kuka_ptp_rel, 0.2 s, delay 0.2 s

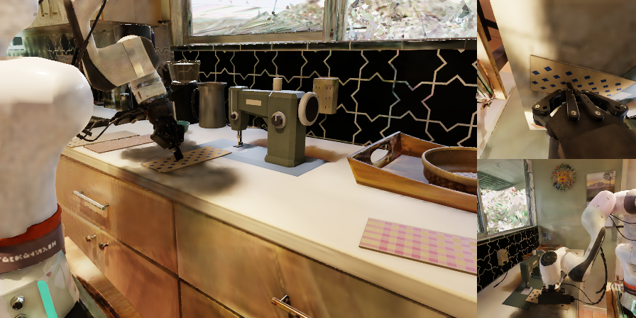R joints 43 10 -5 -130 -32 127 132, 434 237 18, 14 -42 -90, 94 33 -1, 0. Camera -74 -563 293, 65 70 -29, 73 -68 0

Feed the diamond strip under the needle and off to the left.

PTP_REL {A1 -0.09, A2 -0.01, A3 0.10, A4 -0.01, A5 0.01, A6 -0.03, A7 0.01}
GRIP(0.0)
